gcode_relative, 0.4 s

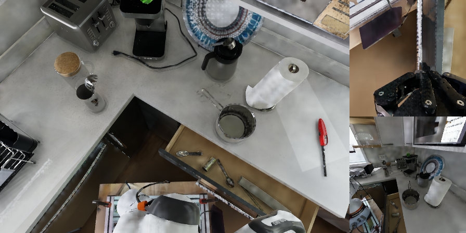R -46 -431 10, 28 9 -96, 82 -54 19, 0. Camera 85 -85 1015, 34 0 -94, -1 -100 0

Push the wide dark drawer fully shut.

G91 G1 X-7.6 Y9.0 Z-49.4 A-0.5 B-0.3 C0.3 S0.3
